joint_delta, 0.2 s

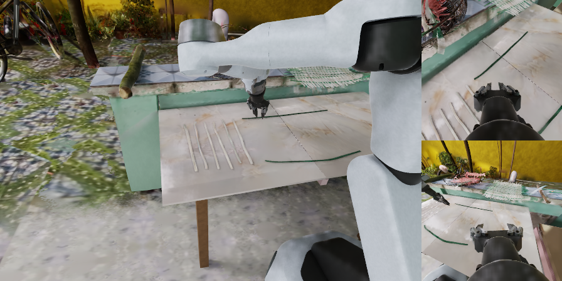R joints -117 73 70 136 23 -32 -37, 298 -322 187, 78 22 -58, 27 -96 -1, 90. L joints -9 -33 69 -98 -73 41 -1, 503 173 65, 30 -31 -90, -72 -70 0, 28. Camera -363 597 655, 77 -18 -61, -23 -97 0

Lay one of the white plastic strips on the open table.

L544579488405325465278501
